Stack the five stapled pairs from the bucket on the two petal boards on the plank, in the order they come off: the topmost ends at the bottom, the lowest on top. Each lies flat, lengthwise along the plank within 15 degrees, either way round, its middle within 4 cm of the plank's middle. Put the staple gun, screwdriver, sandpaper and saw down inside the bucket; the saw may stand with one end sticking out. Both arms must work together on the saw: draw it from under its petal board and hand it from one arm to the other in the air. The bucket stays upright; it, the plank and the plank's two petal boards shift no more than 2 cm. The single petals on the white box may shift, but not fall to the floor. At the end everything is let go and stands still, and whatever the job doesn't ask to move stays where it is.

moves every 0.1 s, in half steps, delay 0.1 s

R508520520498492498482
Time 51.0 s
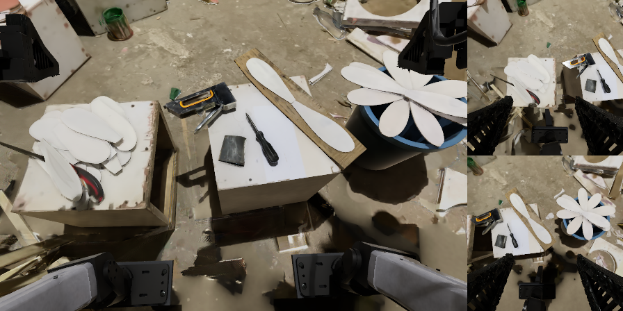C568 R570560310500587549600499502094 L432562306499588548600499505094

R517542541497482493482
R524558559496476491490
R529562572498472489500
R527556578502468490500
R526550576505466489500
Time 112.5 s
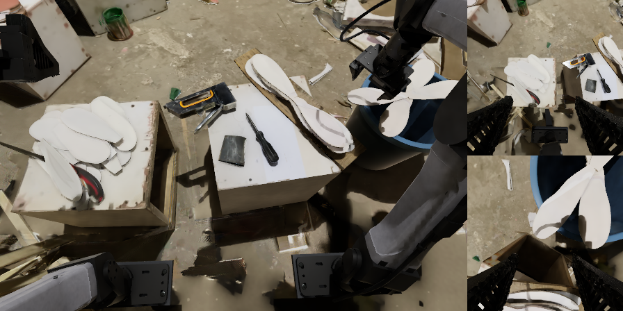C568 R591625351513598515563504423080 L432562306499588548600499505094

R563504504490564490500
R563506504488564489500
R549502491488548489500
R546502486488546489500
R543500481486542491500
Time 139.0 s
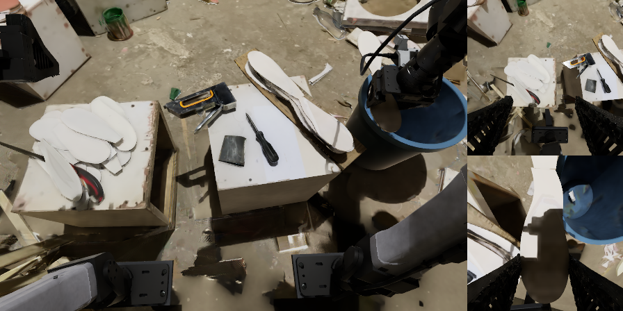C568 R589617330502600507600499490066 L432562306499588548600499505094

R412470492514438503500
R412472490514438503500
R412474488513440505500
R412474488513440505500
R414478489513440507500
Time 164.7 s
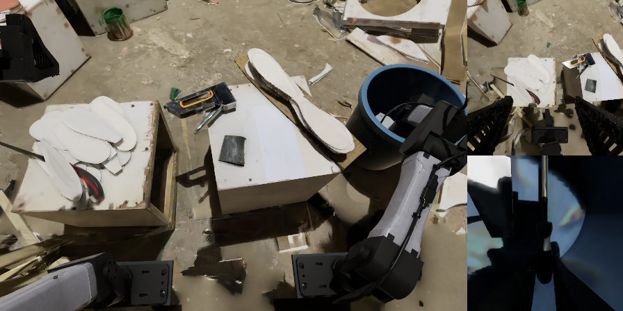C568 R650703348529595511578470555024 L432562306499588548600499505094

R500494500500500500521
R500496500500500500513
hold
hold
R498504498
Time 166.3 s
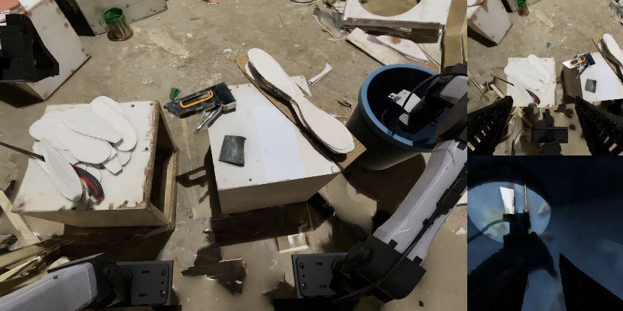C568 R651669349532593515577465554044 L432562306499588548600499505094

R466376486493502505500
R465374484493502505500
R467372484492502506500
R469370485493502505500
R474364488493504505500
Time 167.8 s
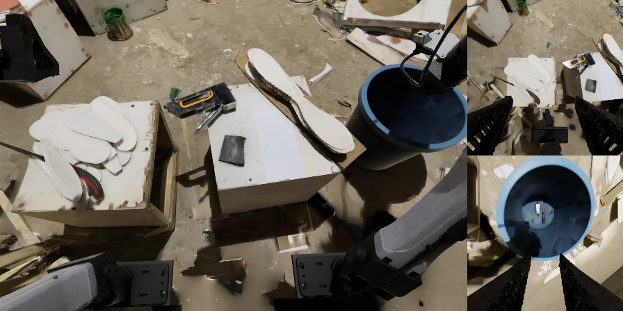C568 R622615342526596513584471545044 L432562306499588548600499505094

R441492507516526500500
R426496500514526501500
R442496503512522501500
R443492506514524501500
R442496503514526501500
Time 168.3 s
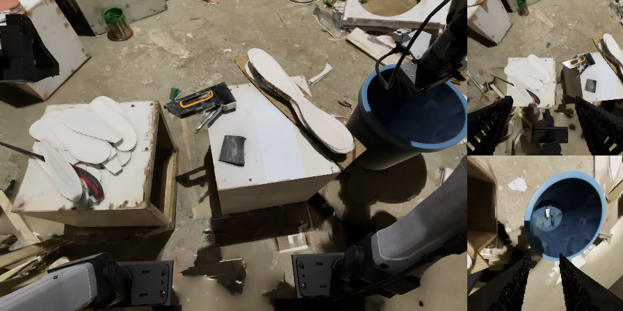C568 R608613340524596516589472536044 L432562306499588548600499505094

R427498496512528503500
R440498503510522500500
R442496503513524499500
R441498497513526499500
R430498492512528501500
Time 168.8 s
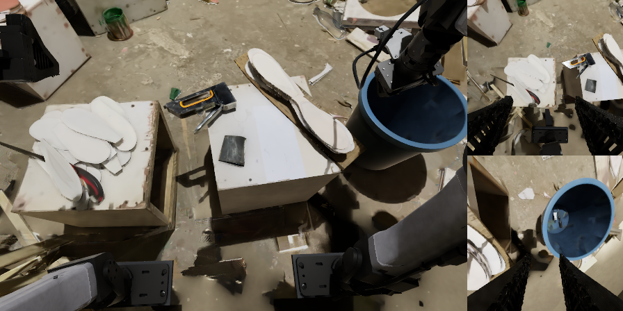C568 R594613338522596518593474525044 L432562306499588548600499505094

R444496502511522498500
R446494502513524499500
R443498497513528499500
R430500492512530501500
R445498500510524500500
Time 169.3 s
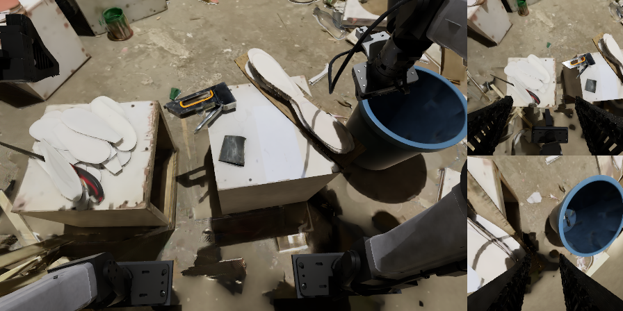C568 R577612335521596520596476514044 L432562306499588548600499505094

R447496500510526500500
R444500495510528500500
R433500489510530500500
R443500491509524498500
R446498492509526498500
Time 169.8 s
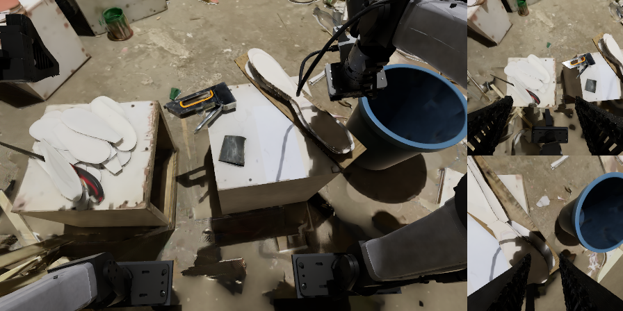C568 R563612334520595523598479504044 L432562306499588548600499505094

R445500490509530498500
R434502485508532500500
R446502486506526499500
R451502483506526499500
R449502482507530497500
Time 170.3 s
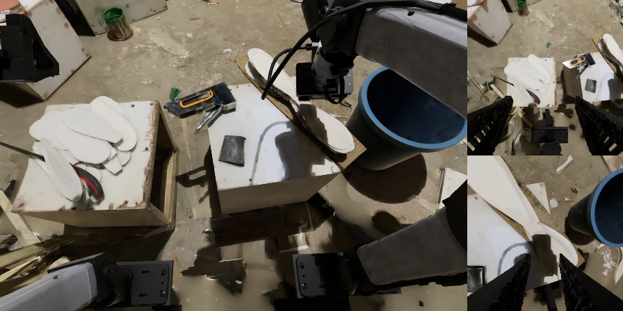C568 R548611332518595527598483493044 L432562306499588548600499505094

R437500480507530497500
R448502484505524497500
R450502485505526497500
R449504490507530497500
R435504489507532495500
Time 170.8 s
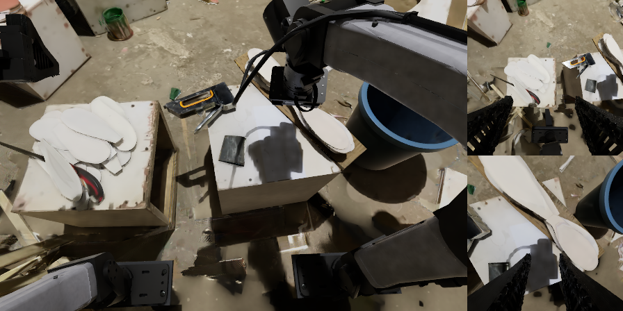C568 R535610329517594529598488482044 L432562306499588548600499505094

R446506496505524495500
R448516496503526495500
R448524494504528493500
R436526494506530493500
R446524494504524493500
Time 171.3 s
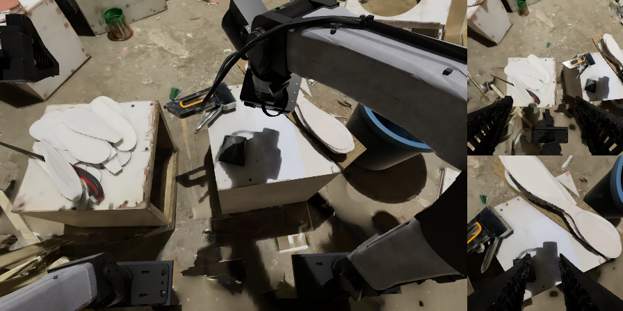C568 R520610326516593532596493471044 L432562306499588548600499505094

R448524494504526493500
R448524494506528493500
R436526494508530494500
R448526492504524491500
R450528493506524491500
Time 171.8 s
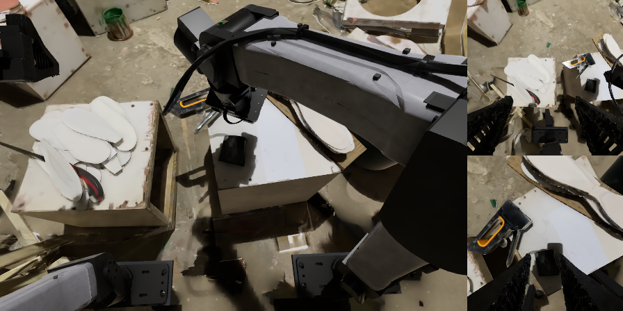C568 R505612324515593534592499462044 L432562306499588548600499505094

R450528495506528491500
R442530493507528489500
R450530493507522489500
R461530491505522487500
R477530493505522487500
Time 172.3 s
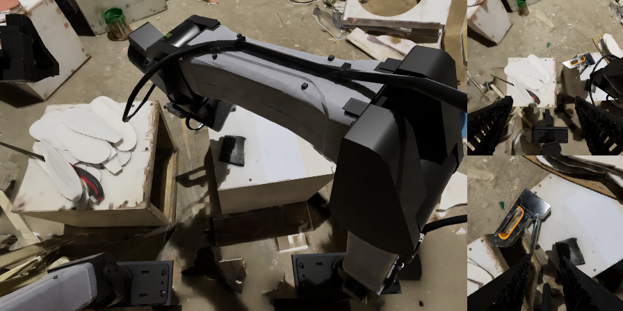C568 R490613322514592535588505453044 L432562306499588548600499505094

R478528499505520487500
R483530494504516484500
R487528495504514484500
R492528498502512484500
R496528499502510484500
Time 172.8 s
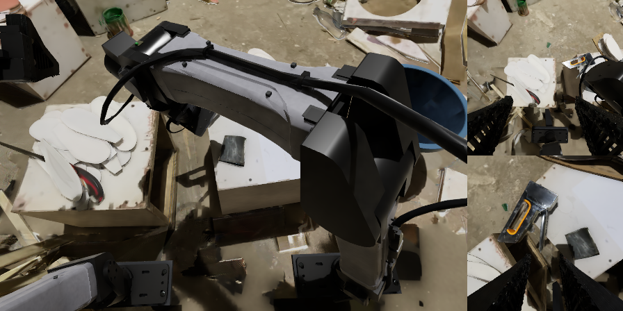C568 R483614320515592536584508446044 L432562306499588548600499505094

R498528500502510482500
R498530498502508482500
R497530497502508482500
R502530498502506482500
R508528500502506482500
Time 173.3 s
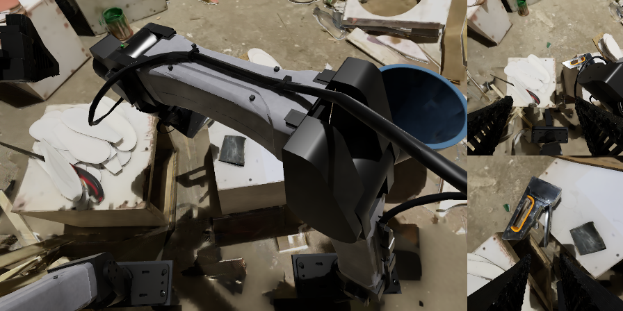C568 R479614320515592536582509443044 L432562306499588548600499505094

R514528501502504480500
R514528501501504480500
R514528501501504480500
R514528501500504482500
R513528499500502484500
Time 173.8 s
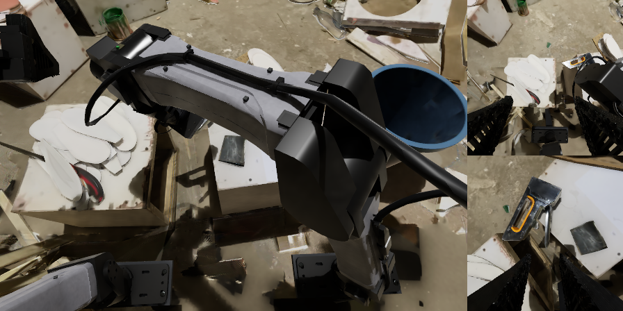C568 R479615320517591537581508442044 L432562306499588548600499505094

R511518498501500488500
R506506501501500494500
hold
hold
hold
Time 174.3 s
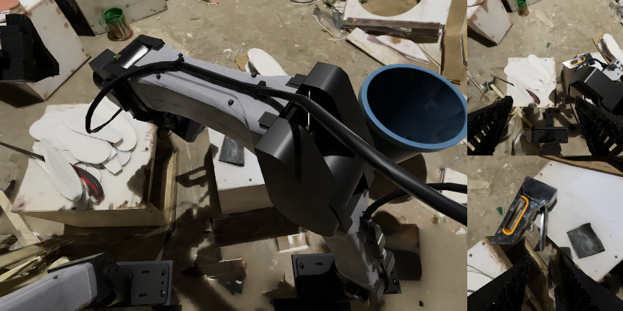C568 R481618320524590537581503441044 L432562306499588548600499505094

hold
R498524508
R499544512
R499548514
R500554516
R502550519
R502540519
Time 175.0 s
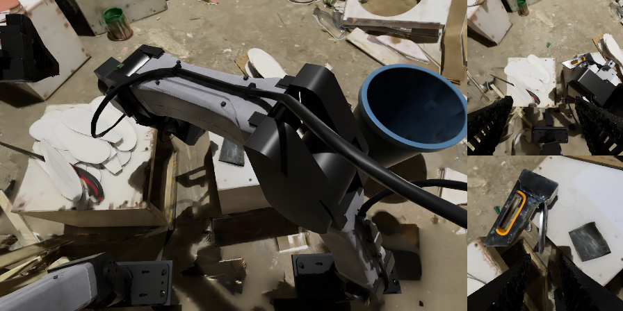C568 R481623320525590536581502441044 L432562306499588548600499505094

R503538521
R505536524
R507538522
R506534518
R507532516
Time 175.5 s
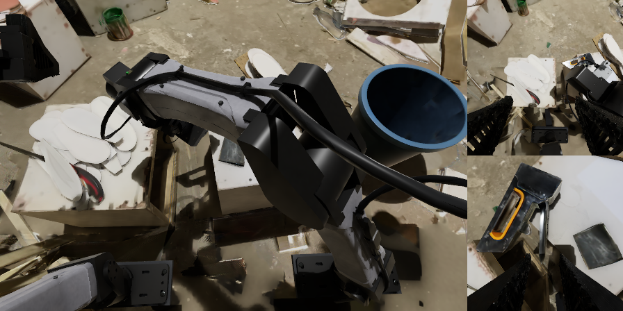C568 R481627322524590537581502441044 L432562306499588548600499505094

R505532515
R506534518
R506534518
R507530516
R506524512
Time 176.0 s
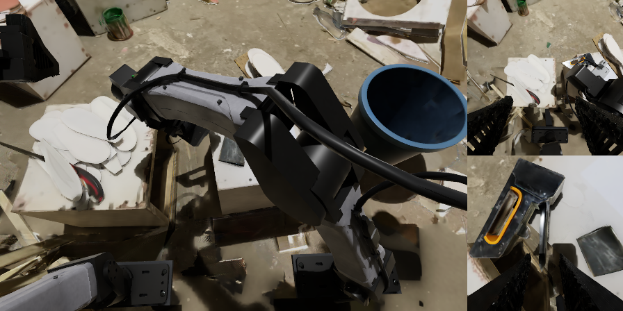C568 R482630323524590537581503441044 L432562306499588548600499505094

R504520509
R504518509
R504518509
R504518509
R505514507
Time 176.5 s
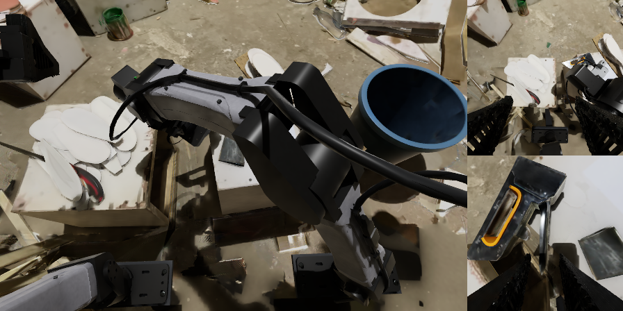C568 R482631324524590537581503441044 L432562306499588548600499505094

R501510504
R498506502
R496502499
R497500497
R497500497
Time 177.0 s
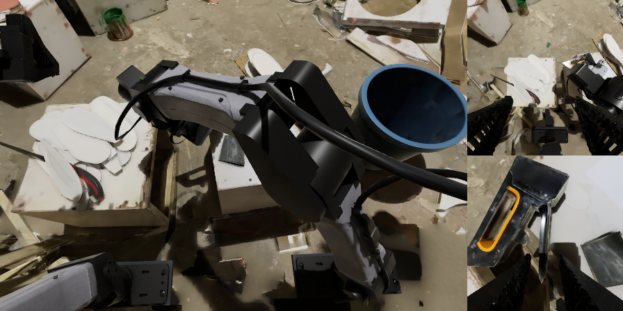C568 R483632325523590538581503442044 L432562306499588548600499505094

R498500498
R498500498
hold
hold
hold
R500498498500500500494
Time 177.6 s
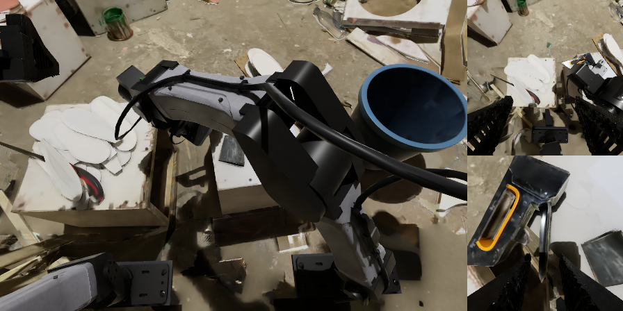C568 R483633325523590537581503442044 L432562306499588548600499505094

R500498500500500500494
R500498500500500500488
R500498500500500500488
R500498500500500500488
R500500500500500500488
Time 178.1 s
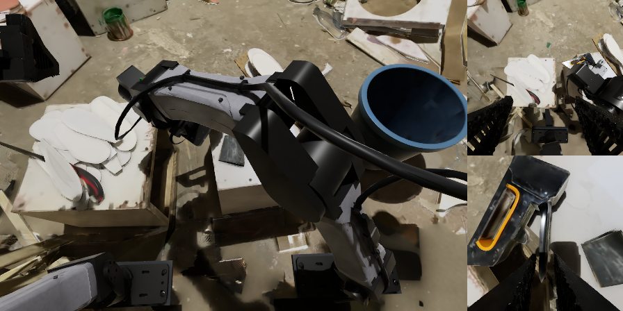C568 R483633325523590537581503442027 L432562306499588548600499505094

R500500500500500500488
R500500500500500500489
R500500500500500500491
R500498500500500500493
R500500500500500500495
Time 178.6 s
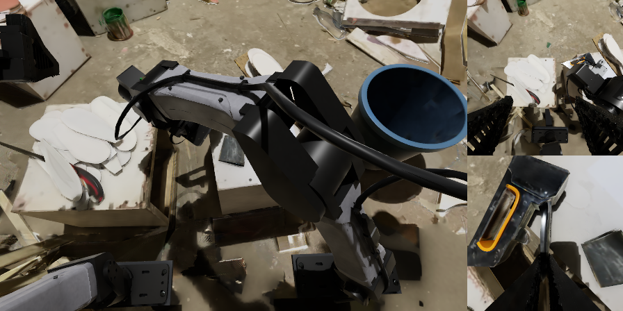C568 R483633325523590537581503442012 L432562306499588548600499505094

R500500500500500500495
R500498500500500500504
hold
hold
hold
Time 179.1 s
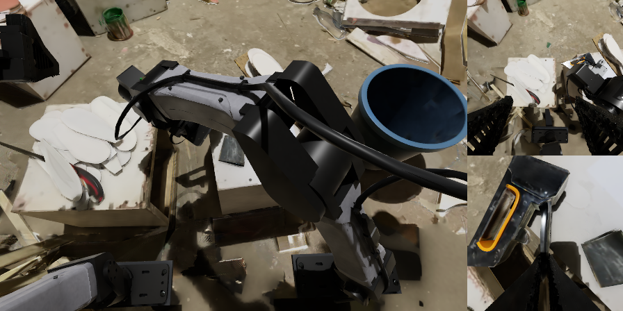C568 R483633325523590537581503442012 L432562306499588548600499505094

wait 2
R516498502500486498500
R532498505498472498500
R547496509500460498500
R552484516502454500500
R555484519502452500500
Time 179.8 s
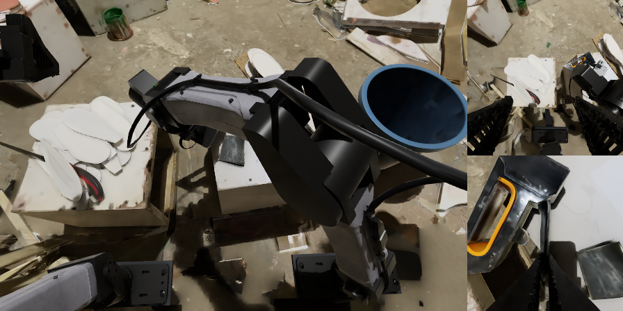C568 R487635324520590538588501453011 L432562306499588548600499505094

R553484520502450498500
R551484520502448498500
R551484520504448499500
R535484516504462499500
R533484516504464499500
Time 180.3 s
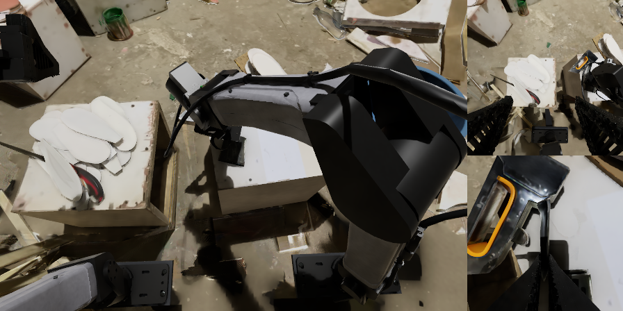C568 R497634326508591540598500480011 L432562306499588548600499505094

R530484513506466499500
R533486509506466499500
R523484509506476499500
R521484509506480499500
R521486505504482499500
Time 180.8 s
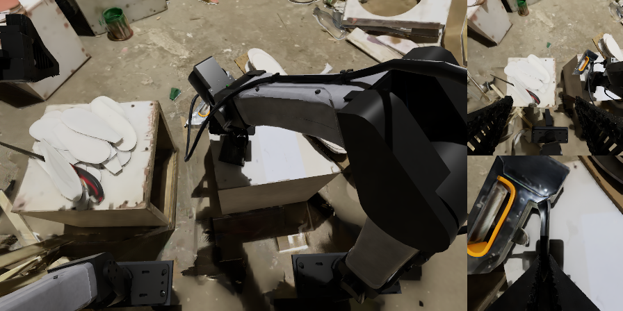C568 R502634328502591540600499498011 L432562306499588548600499505094

R526486504504480499500
R526486504504482499500
R528486502504482499500
R526486502504484499500
R522486501504490501500
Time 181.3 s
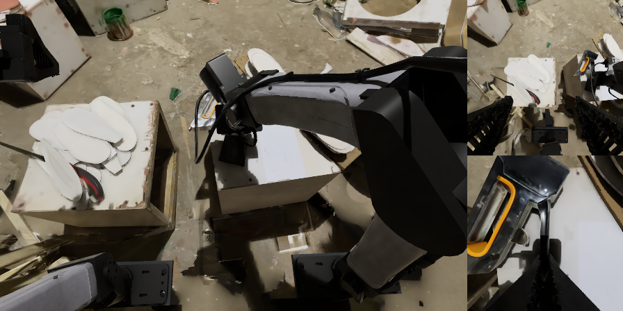C568 R505634328497591540600499509011 L432562306499588548600499505094

R516486500504494501500
R513486499
R511488496
R511488496
R511488496
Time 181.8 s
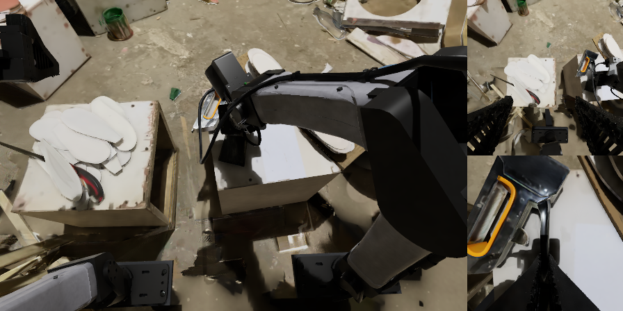C568 R506634329496592540599498513011 L432562306499588548600499505094

R509486498
R503488503
R499488506
R499490506
R499490506
R499490506
R497490505
R497490505
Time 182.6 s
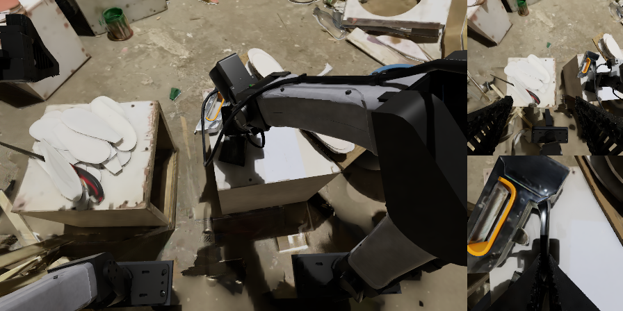C568 R508634328496592540599498514011 L432562306499588548600499505094

R496492507
R496492507
R496492507
R496492507
R496492507
R496492507
R496494507
R496494507
R496494507
R496494507
R496494507
R496494507504500501532
R496494507504500501532
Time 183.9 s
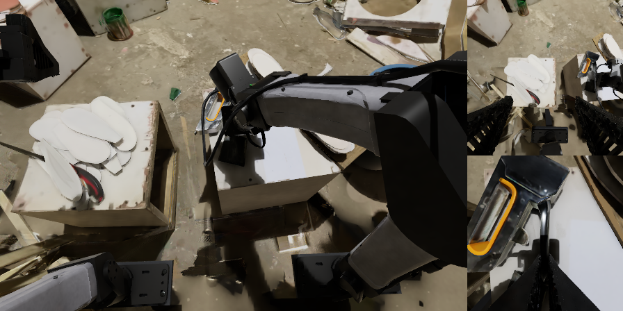C568 R508633328496591540599498513017 L432562306499588548600499505094

R495500503502500500519
R499514496
R500520492493500496500
R500520492492500498500
R500520492492500498500
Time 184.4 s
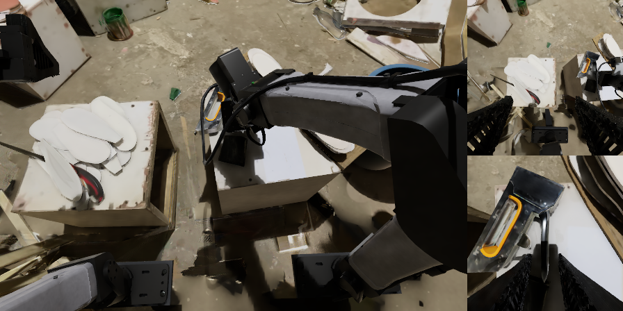C568 R507630330495589545599499513042 L432562306499588548600499505094

R503522488493500496500
R502488474493500496500
R503450460494500499500
R489438469500512498500
R473430486510522500500
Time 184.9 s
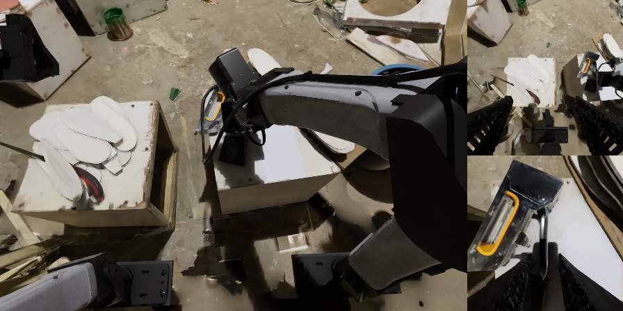C568 R508629328497591542599498511042 L432562306499588548600499505094

R457442507518534502500
R462464516518542500500
R483490511509534496500
R490508510506534493500
R495510505504532491500
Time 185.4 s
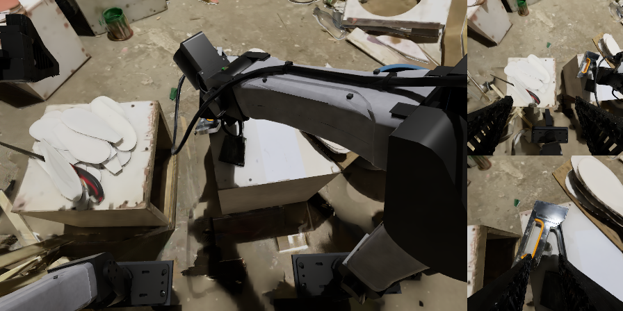C568 R498619332501585553600502495042 L432562306499588548600499505094

R486502509508530494500
R492500500506522493500
R498502498504520493500
R502504498504518491500
R498504500504516491500
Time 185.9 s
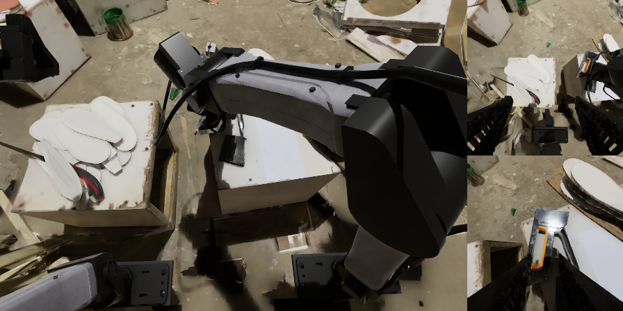C568 R494619335508582556598504480042 L432562306499588548600499505094

R497506495502514490500
R497506495502514490500
R499506496502514490500
R501506494502512490500
R506508491500510490500
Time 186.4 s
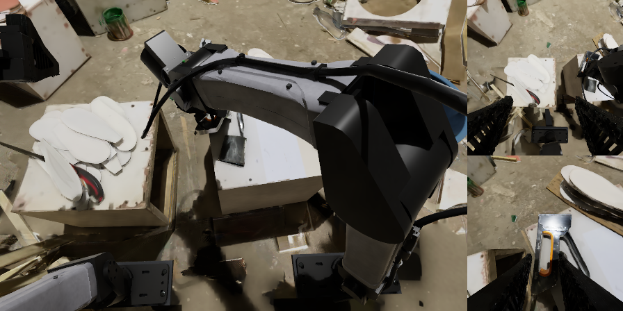C568 R490618338513580559596505471042 L432562306499588548600499505094

R509508488498506489500
R511508486496504489500
R511510486496502489500
R509510486496500491500
R509510486496500491500
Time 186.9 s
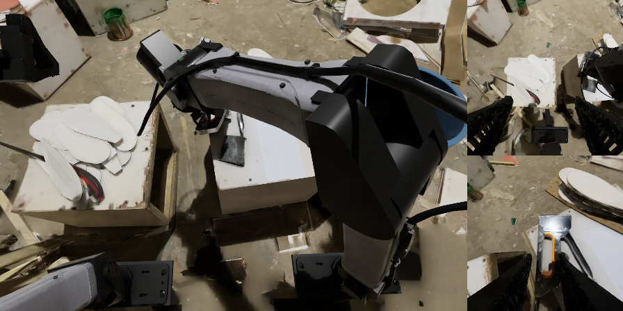C568 R490618338515579559595506469042 L432562306499588548600499505094

R507510487496500491500
R507508489497500493500
R505506495
hold
hold
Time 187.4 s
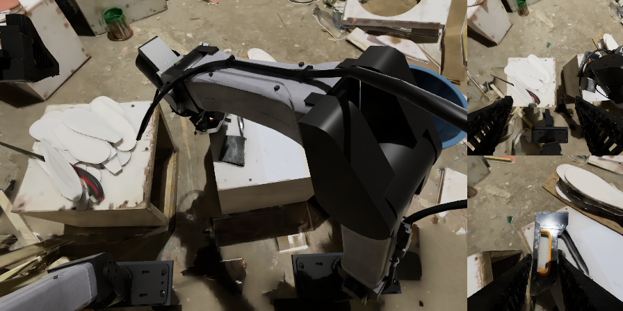C568 R491619337518579558595502469042 L432562306499588548600499505094

hold
R504518509500498500526
R509536516500498500526
R509538514498496500513
R508544520
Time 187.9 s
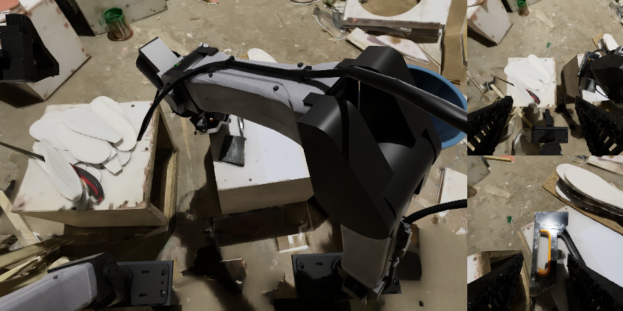C568 R491621337518580558595501469067 L432562306499588548600499505094

R507540530
R504530530
R502532527
R501532523
R499532522
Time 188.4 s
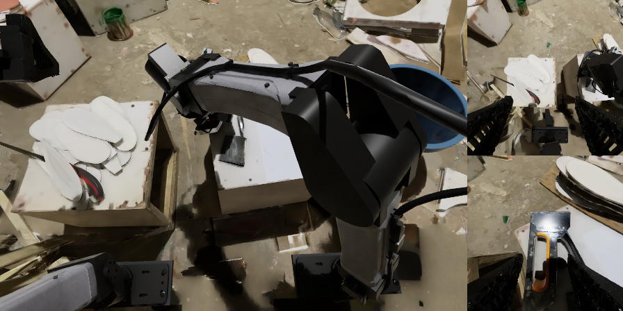C568 R493625340520579558595499469067 L432562306499588548600499505094

R500528518
R500526518
R498524518499496506500
R498526520499496506500
R499528520499496506500
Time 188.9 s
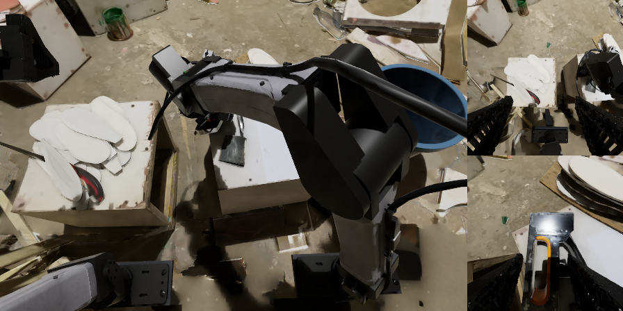C568 R493628342520579558595499469067 L432562306499588548600499505094

R498526520499496506500
R496520516501496506500
R493514513501496506500
R493512511499496506500
R496512509499496506500
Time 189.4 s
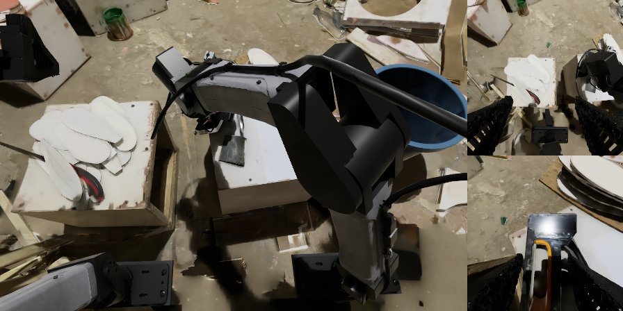C568 R494630343520579558595499469067 L432562306499588548600499505094

R496512509499496506500
R494512509499496506500
R496512507499496506500
R497512503
R500508500
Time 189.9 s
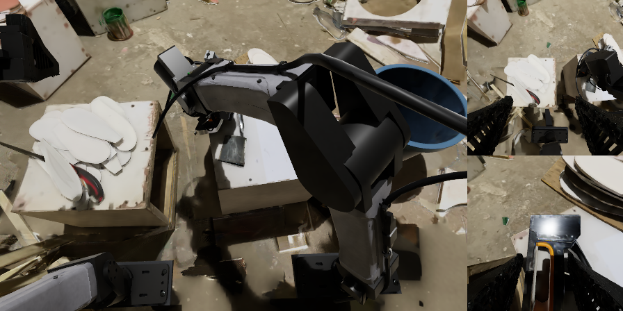C568 R493631344518579558595500470067 L432562306499588548600499505094

hold
hold
hold
hold
hold
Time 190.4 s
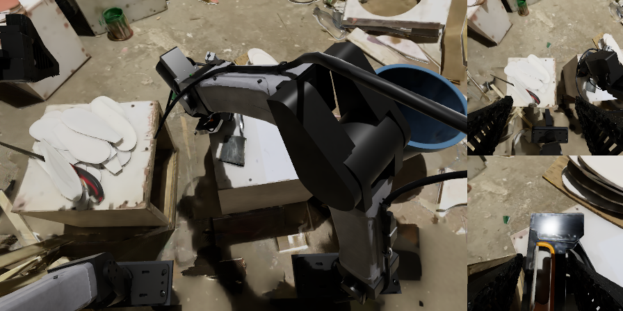C568 R493632344517580558596501471067 L432562306499588548600499505094

R500498500500502500460
R500498498500502498460
R498498500500502500460
R500498500500500500460
R500498500500500500460
